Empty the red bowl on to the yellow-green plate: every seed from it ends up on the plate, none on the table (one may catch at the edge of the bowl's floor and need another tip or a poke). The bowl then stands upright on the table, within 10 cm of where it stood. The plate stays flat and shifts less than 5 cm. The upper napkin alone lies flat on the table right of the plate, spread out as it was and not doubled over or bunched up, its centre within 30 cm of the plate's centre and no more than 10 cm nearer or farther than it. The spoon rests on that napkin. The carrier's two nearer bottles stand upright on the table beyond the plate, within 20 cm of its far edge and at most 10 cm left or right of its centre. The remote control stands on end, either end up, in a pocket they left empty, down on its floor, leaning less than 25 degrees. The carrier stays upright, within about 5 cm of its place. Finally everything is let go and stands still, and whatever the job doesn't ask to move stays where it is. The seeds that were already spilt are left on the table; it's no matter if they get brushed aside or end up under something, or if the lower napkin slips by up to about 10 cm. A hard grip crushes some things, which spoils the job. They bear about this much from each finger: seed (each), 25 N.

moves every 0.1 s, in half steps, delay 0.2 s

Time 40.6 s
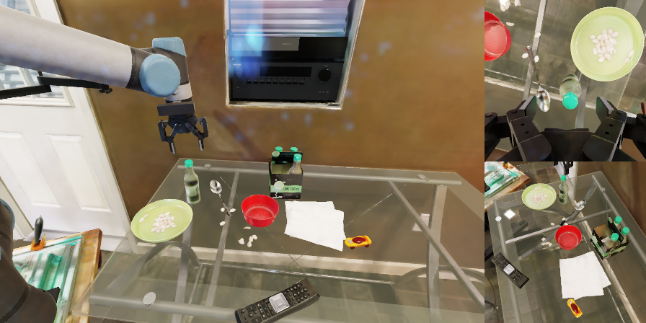C530 R460578415504600497401504487072

R504496499
R502498500
hold
hold
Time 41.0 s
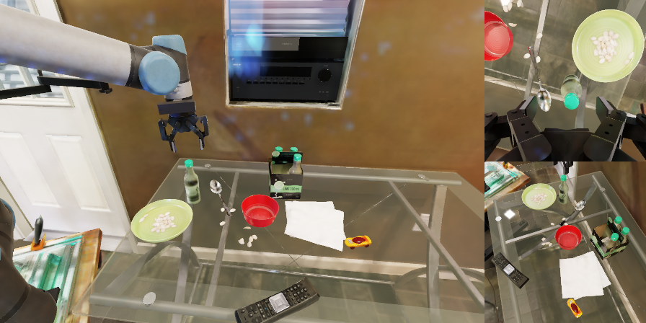C530 R461577414505600497401504486072

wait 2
R496504501
R491508498499504506500
R484516493501506512500
R473526487501510522500
R463534481503514534500
R452542478506520546500
R439546474508526556500
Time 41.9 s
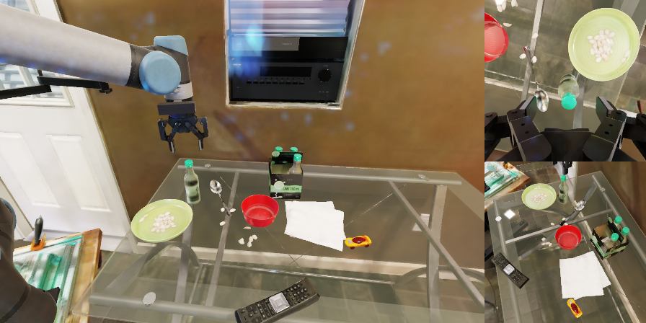C530 R459578414499600498401499489072

R429544474510532565500
R421536476512538573500
R416526481514546583500
R418510489517554588500
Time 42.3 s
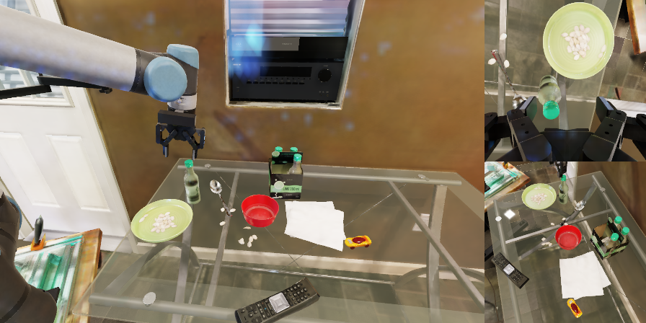C530 R452583411476597504403476499072

R424492498520564594500
R437472510521572600500
R455452520524582603500
R484434528525590605500
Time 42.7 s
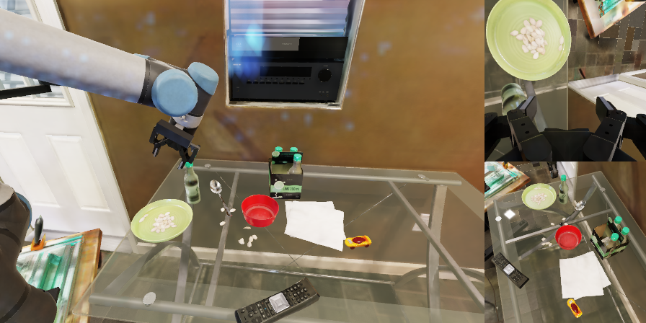C530 R443584410449584517417446514072

R518420535527600607500
R557410535525608607500
R599408532525616607500
R641412519523622608500
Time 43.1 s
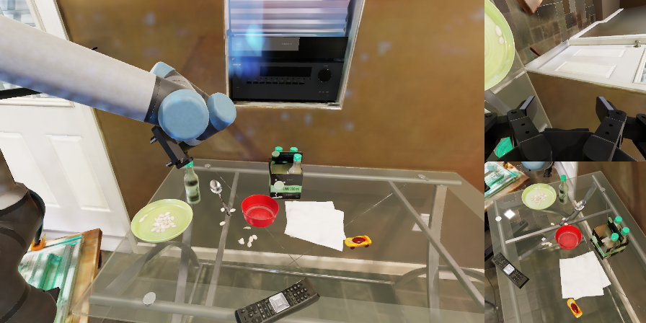C530 R440575413430549552462413531072

R680424502521628608500
R716442476519632606500
R742466446515636607500
R757494410511636606500
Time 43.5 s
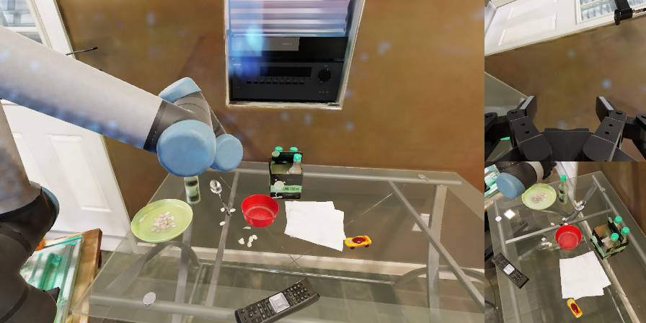C530 R454565416447518583512405529072

R701508418505604581500
R699534390503604579500
R693558362501604580500
R694584327499612588500
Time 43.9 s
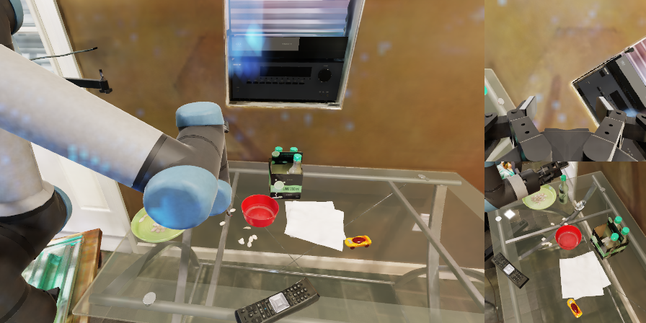C530 R482561409494500600559419504072

R649574355497588570500
R636594332496590575500
R615612314494590577500
R597632287491596584500
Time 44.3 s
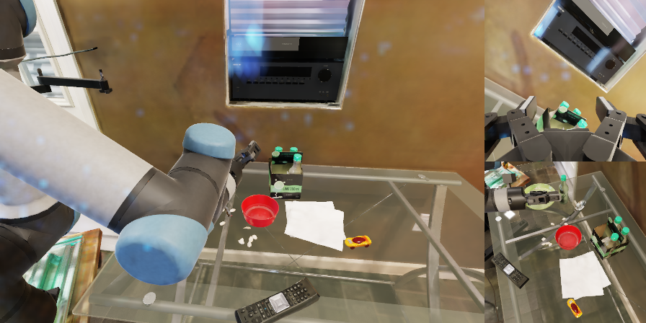C530 R505568392535505593577442474072

R567610328494574567500
R544620317492574569500
R519624314490572570500
R499632304489574574500
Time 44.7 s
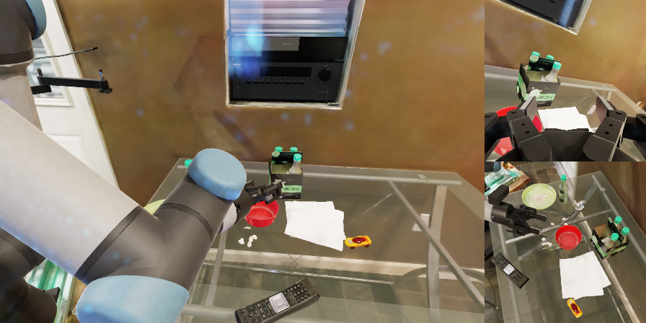C530 R518582367564525573576467444072

R477636300488574578500
R455630309490570576500
R438620325489564572500
R428606348492554565500
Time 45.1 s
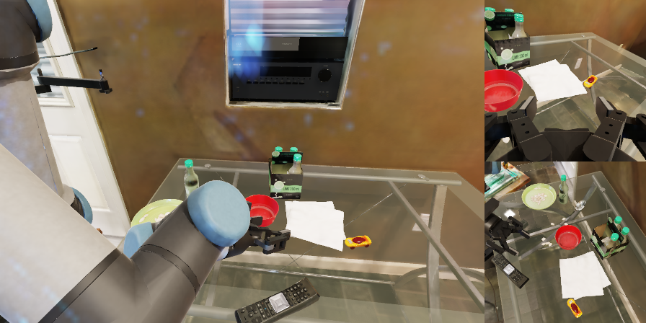C530 R519595347572545553565483426072

R425590371492546559500
R428574395494538550500
R438556419496528540500
R451540445498520529500
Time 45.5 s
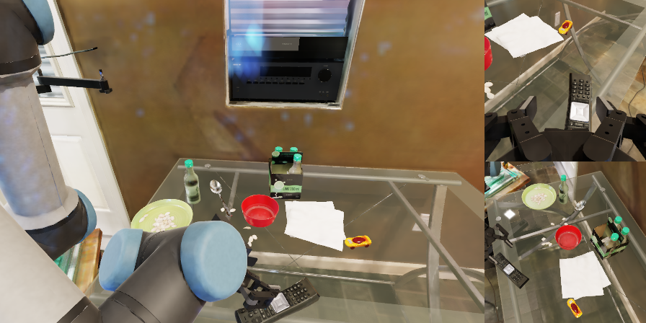C530 R512608327567566533548495413072

R467528468498512519500
R478518484500508510500
R486512493499504506500
R491508498
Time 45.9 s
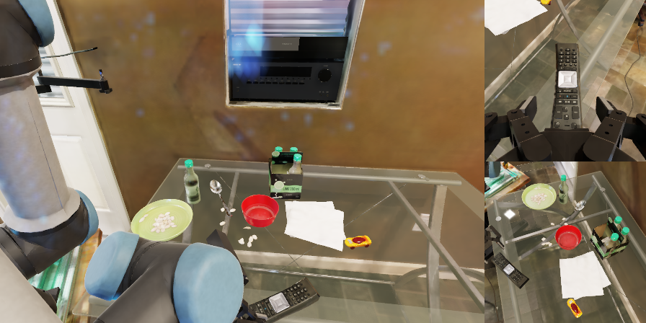C530 R506613319560576525539499408072

R494506501
R496506501
R497504503
R497504503
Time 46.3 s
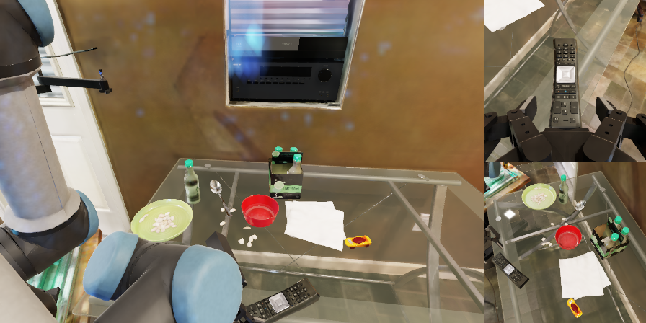C530 R506613318560576524539499408072

R498502502
hold
hold
hold
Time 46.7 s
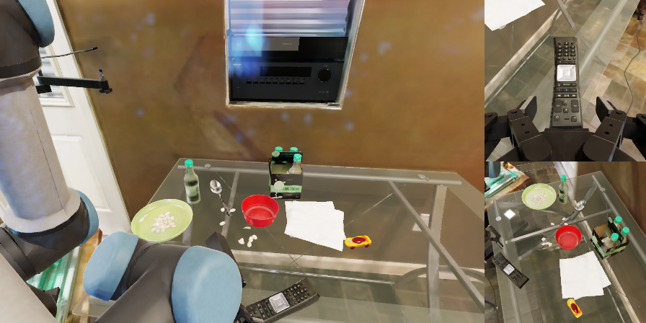C530 R505614318559577524538500408072

hold
R502512502
R504522499500496500500
R506534499
R508542498500494500500
R508540498500494500500
R505542497
R505542497
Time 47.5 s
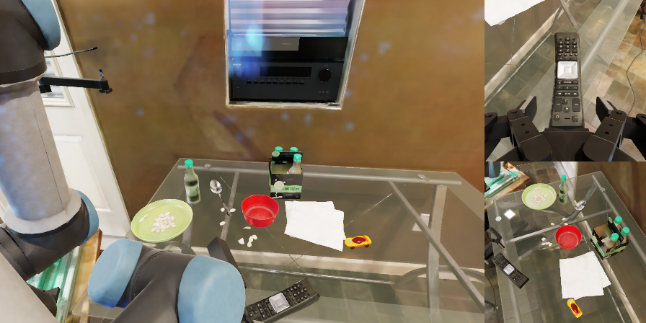C530 R506617318559577526540500408072

R505536497
R503534497
R502532498
R502526498
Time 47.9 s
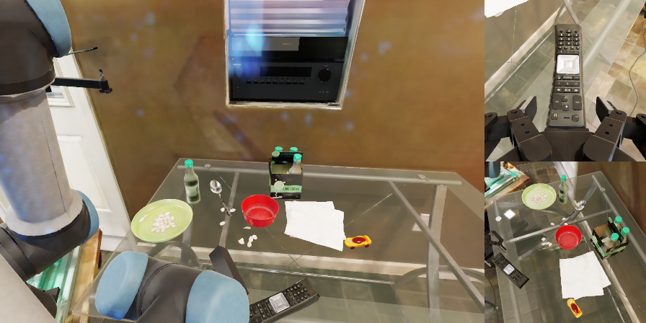C530 R506622318558577527541500409072

R502522498
R502516498
R502512498
R502506498500500498460
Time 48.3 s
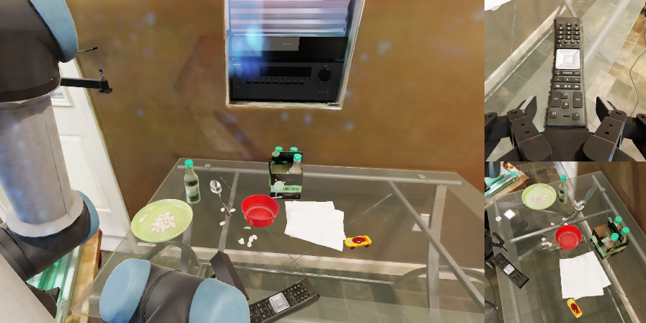C530 R506626318558577527542500409072

R500504498500500498460
R500502498500500498460
hold
R502500498500500500460
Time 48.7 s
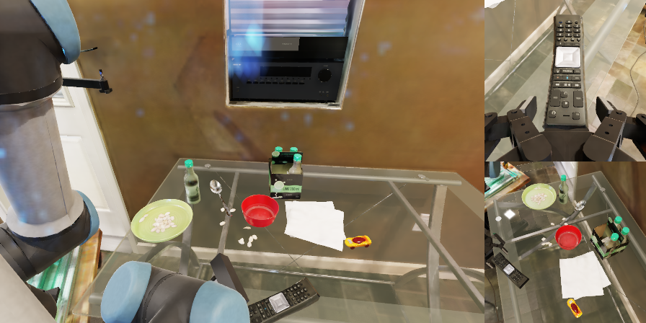C530 R506627318558577527542500409068

R502500498500500500460
R502500498500500500460
R502500498500500500460
R502486498500500500460
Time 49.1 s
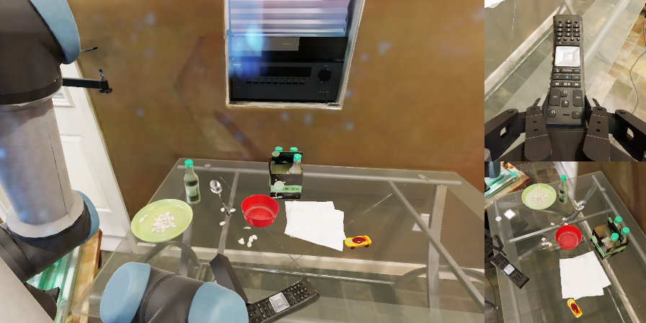C530 R506627318558577527542500409042

R502472498
R502426498
R502384498
R505356515506510511490
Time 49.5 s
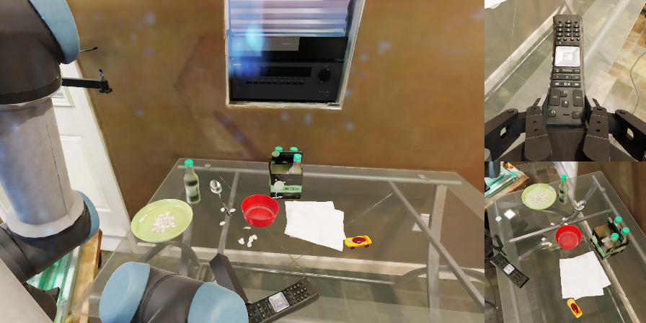C530 R506625318558577527542500409042

R509340533512522520490
R512336548519530531490
R515334560522538536490
R514334566525540540490
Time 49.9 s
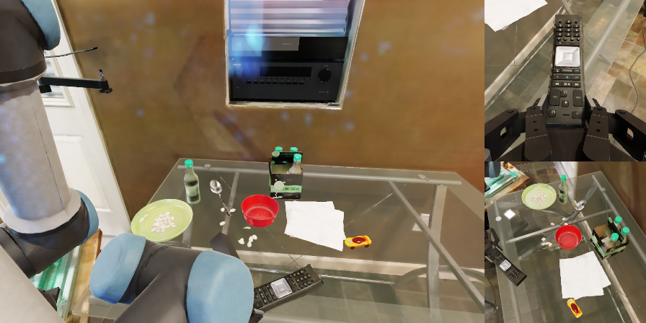C530 R507612320556578527538504408042

R511372553519532531490
R511370553519532531490
R512368555519532533490
R513358561520536537490
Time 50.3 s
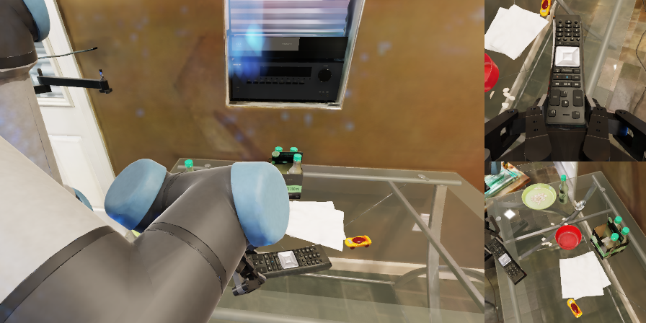C530 R508594327548584527522518404042

R512346567523540540490
R513342569525542542490
R509376553519532533490
R506414538513522522490
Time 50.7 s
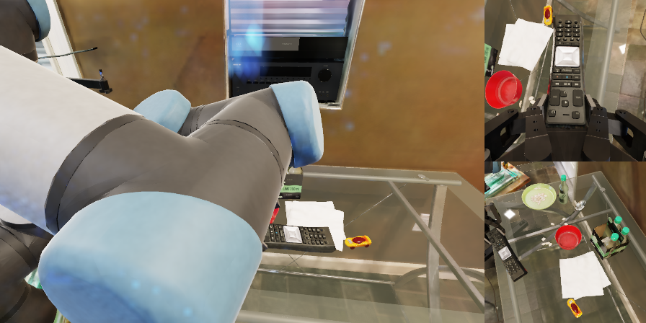C530 R510576334538588529502530405042

R503448522507512513490
R501472512503506505490
R499486506
R501492504
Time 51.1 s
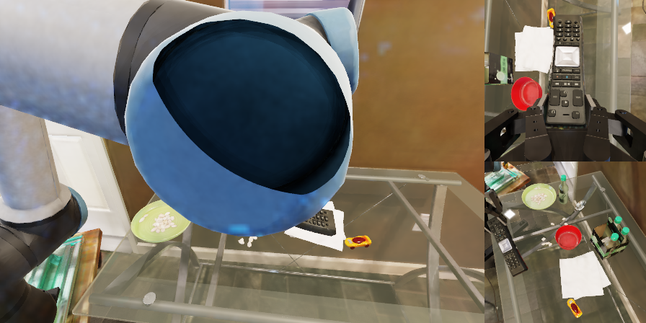C530 R511566338533590530491535407042

R500496502
hold
hold
hold
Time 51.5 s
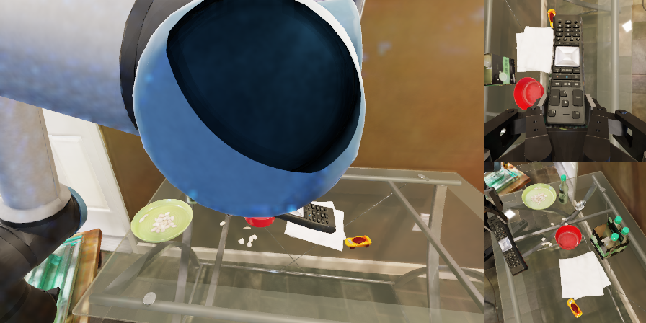C530 R511565339532590530490535407042

hold
R500500502
R506498509502502502490
R514496517507508505490
R525492529512514508490
R534490544519520510490
R543486558526524515490
R551484573530530518490
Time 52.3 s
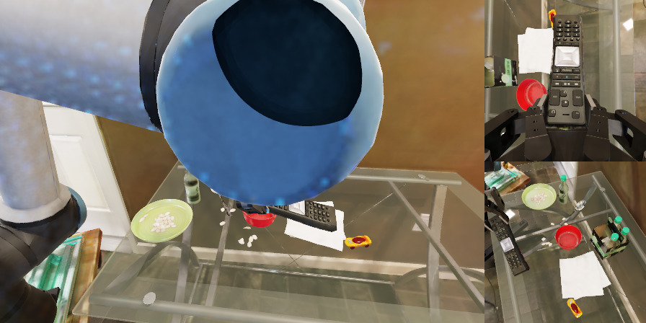C530 R512564341532589531487537408042

R555482586534534523490
R560482600538538526490
R563482611540542532490
R563482621543544536490
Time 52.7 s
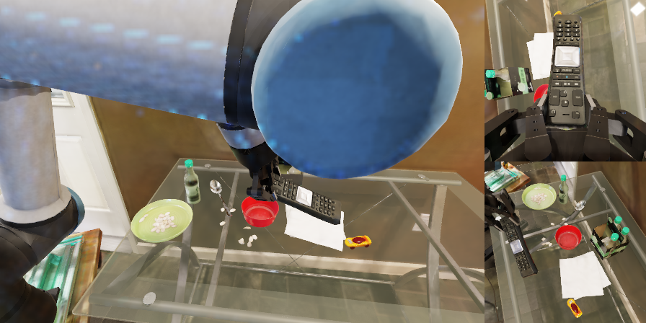C530 R519562350529587539472547416042

R561484632543546540490
R557484641545548546490
R552486648545548550490
R545488654544548554490
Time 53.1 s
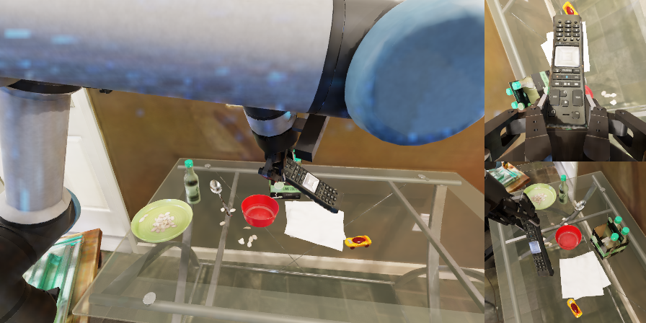C530 R526560362526584548453554430042

R538490659543548556490
R531492661539546559490
R522494661538544561490
R514496659536542564490
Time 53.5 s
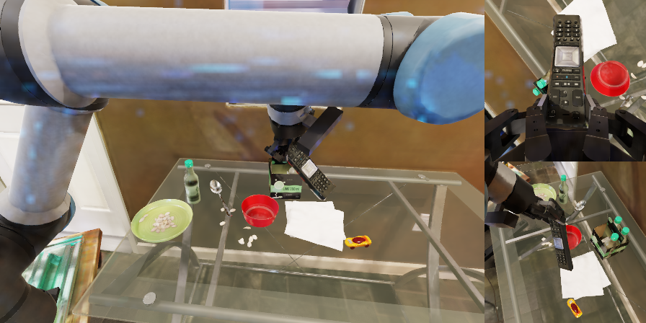C530 R532558380519579558429552452042

R507500654532540563490
R501502647530536563490
R495502638525534560490
R491504627522530557490
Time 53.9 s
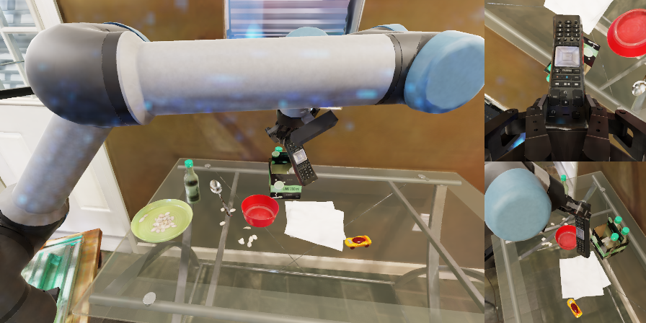C530 R534558401510573568409535476042

R486504616520526553490
R485504601516522548490
R484504585513518540490
R486504568509514533490
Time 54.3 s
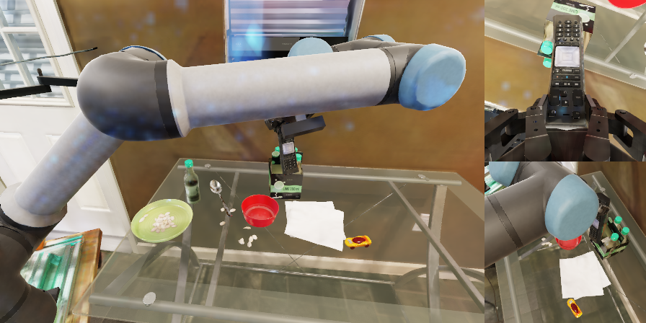C530 R533558415503568573402517489042

R488504550507510525490
R493502532505506515490
R496502517502504510490
R498502509501502506490
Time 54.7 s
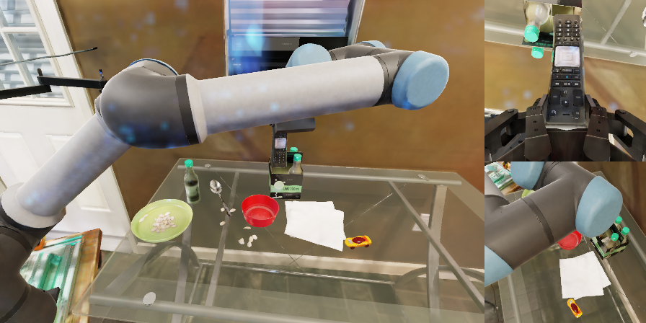C530 R531558424499565576400503495042

R499502504
hold
hold
hold
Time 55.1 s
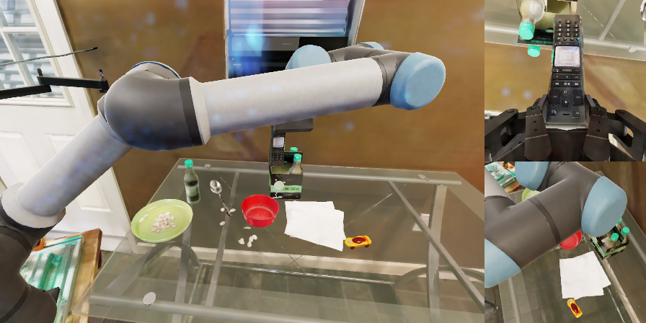C530 R531558425498565576400500497042

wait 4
R509506502
R520514506
R524516507
R520524506
R513530505
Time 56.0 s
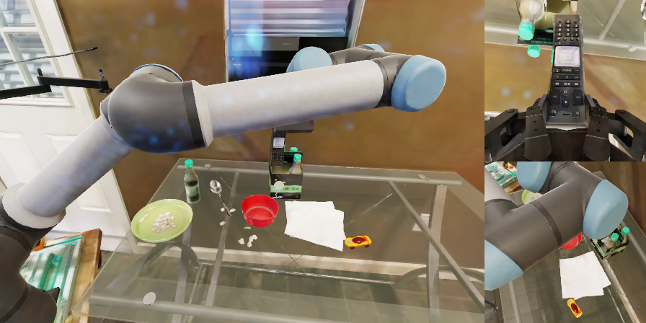C530 R532560426497564576400500497042

R507538503
R504544501
R502548502
R500542500
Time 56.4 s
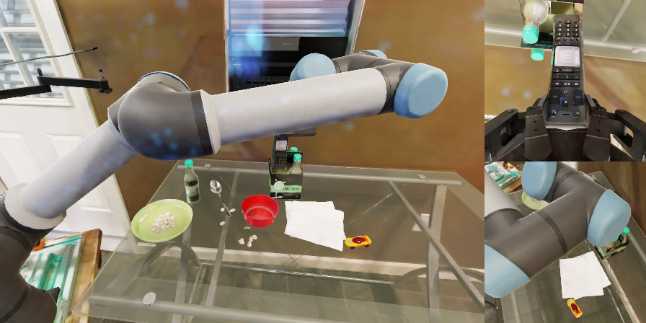C530 R534562426497564576400500497042

R500542500
R500542500
R500544500
R498544500
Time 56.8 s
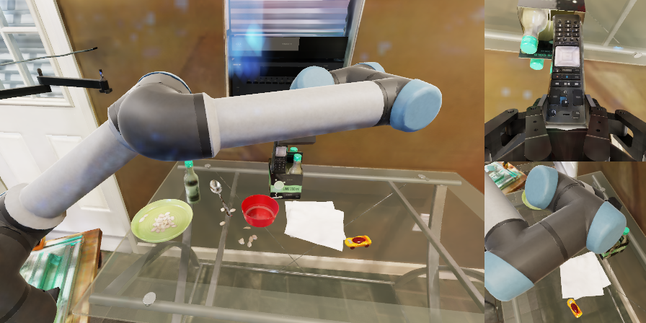C530 R534568426497564576400499497042

R498546500
R498546500
R498536500
R500536500
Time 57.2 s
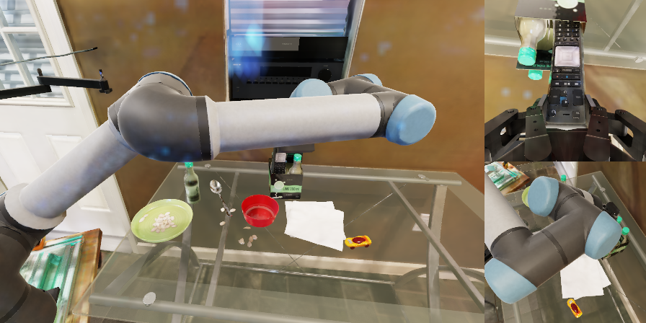C530 R534574426497564576400499497042

R500538500
R500542500
R500546500
R498546498
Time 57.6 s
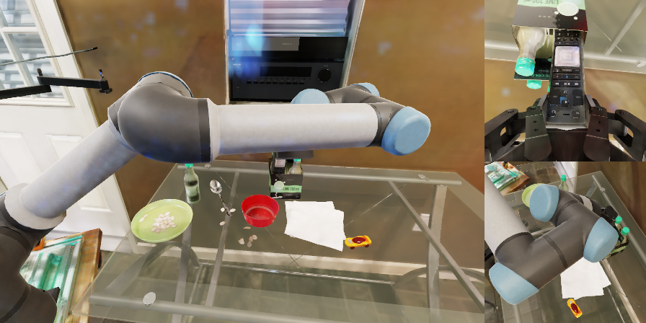C530 R534579426497564576400500497042

R498548498
R498548498
R500540500
R500536500
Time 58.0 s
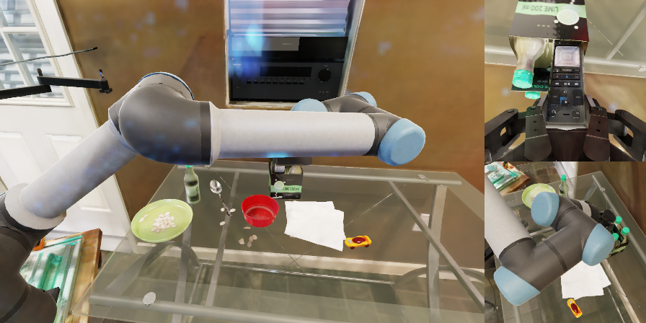C530 R534584426497564576400500497042

R500534500
R500530500
R500526500
R500520500500500500516
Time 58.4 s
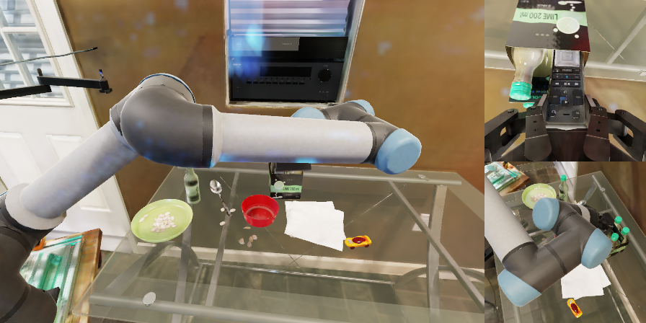C530 R534588426497564576400500497042

R498514498500500500516
R498510498500500500516
R498506498500500500516
R499492488500500500516
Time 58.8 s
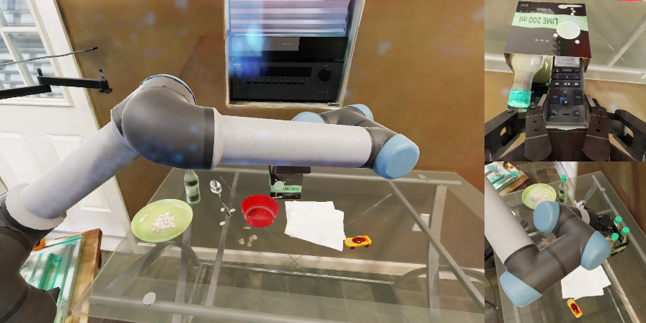C530 R534590426497564576400500497042

R501478477
R502442444500500500468
R504410415500502500468
R504418423500502500468
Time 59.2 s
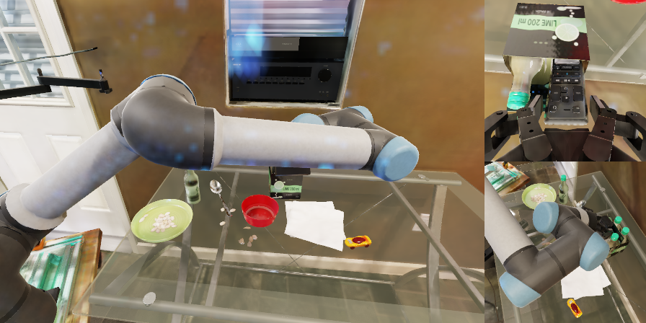C530 R534590425497564576400500496058

R501436440
R500458463500500500476
R500476480500500500491
R500484490
